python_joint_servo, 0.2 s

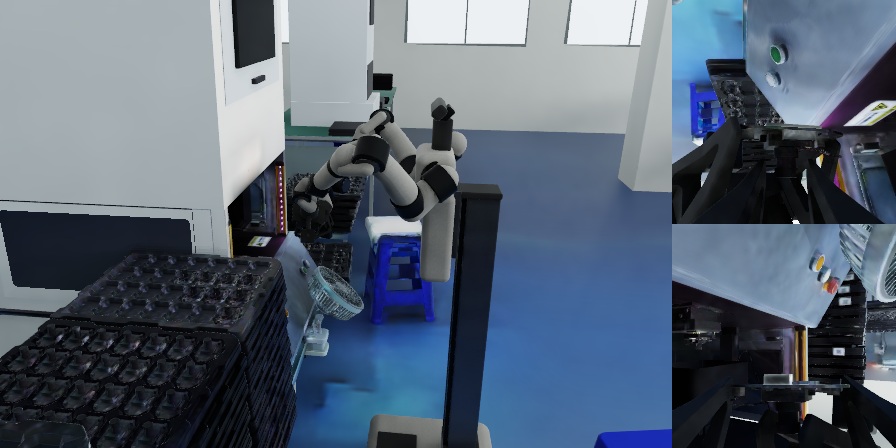R joints 45 152 60 -136 -74 12 4, 404 23 90, 35 79 -50, -92 40 0, 68. L joints 35 150 66 -133 -80 -15 17, 402 23 109, 20 -56 -80, 97 20 11, 25. Camera 66 1790 782, 13 -93 -34, -99 -13 0
right.servo_j([0.785, 2.645, 1.053, -2.371, -1.298, 0.216, 0.074])
right.gripper.move(0.068)
left.servo_j([0.618, 2.613, 1.152, -2.325, -1.398, -0.264, 0.301])
left.gripper.move(0.025)

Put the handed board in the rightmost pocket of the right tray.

right.gripper.move(0.052)
left.gripper.move(0.028)
